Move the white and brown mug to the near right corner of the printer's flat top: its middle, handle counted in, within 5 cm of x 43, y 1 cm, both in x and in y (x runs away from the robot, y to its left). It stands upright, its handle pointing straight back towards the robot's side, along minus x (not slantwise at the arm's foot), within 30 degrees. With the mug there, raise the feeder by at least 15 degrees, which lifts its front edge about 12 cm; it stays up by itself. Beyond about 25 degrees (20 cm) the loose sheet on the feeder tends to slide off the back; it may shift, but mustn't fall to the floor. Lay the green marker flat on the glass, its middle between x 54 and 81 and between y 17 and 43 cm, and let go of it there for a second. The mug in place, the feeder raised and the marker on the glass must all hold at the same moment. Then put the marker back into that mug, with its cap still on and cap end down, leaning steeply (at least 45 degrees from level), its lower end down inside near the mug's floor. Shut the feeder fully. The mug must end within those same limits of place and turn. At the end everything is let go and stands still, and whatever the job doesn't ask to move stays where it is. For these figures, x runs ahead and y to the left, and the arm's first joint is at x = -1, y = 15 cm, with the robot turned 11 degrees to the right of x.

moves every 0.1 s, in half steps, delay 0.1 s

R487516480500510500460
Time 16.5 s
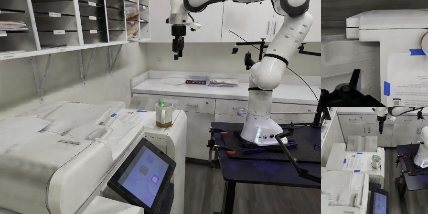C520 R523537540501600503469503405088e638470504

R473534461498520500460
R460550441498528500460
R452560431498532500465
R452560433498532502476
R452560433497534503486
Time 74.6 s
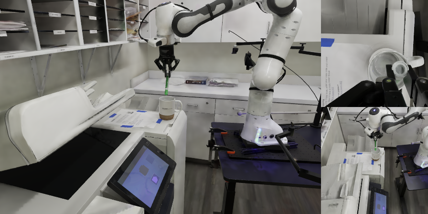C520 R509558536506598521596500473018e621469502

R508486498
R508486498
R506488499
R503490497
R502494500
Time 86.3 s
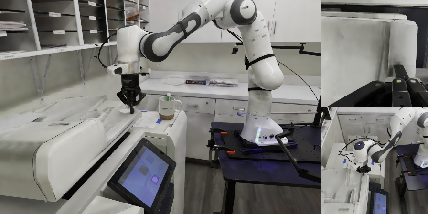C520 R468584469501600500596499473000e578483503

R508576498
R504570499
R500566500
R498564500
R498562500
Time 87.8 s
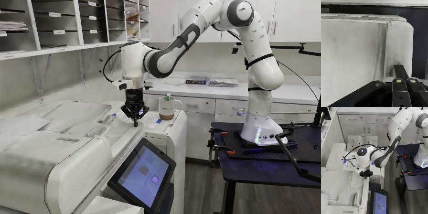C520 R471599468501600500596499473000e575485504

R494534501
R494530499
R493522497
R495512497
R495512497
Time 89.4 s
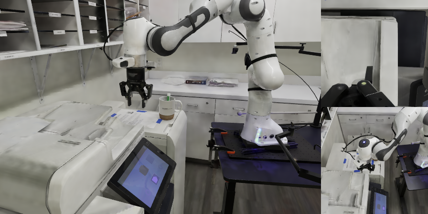C520 R473576469498600503596503471061e585478502

R518490488492498494517
R514488491495496495507
R509486494497496497500
R503486497
R500488500
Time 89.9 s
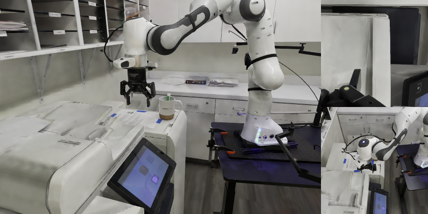C520 R475577467501600501596499471088e585478502

R498492502
R497496503
hold
hold
hold
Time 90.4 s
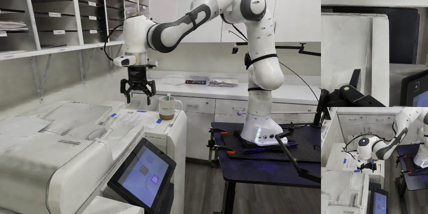C520 R475575467501600500596499472088e586478502

R498502498
R498502498
R498502498
R498504498
R498504498
R498504498
R498504498
R498504498
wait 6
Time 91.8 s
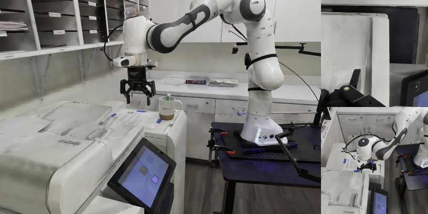C520 R475576467501600500596499472088e586478502

hold
hold
hold
hold
hold
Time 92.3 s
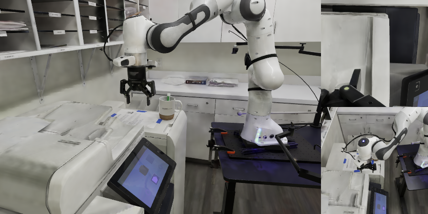C520 R475575467501600500596499472088e585478502

hold
hold
hold
hold
hold
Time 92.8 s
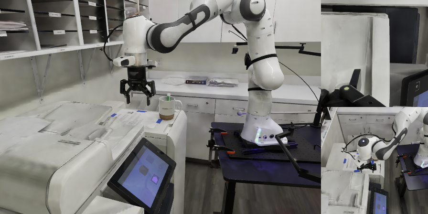C520 R475575467501600500596499472088e585478502

done
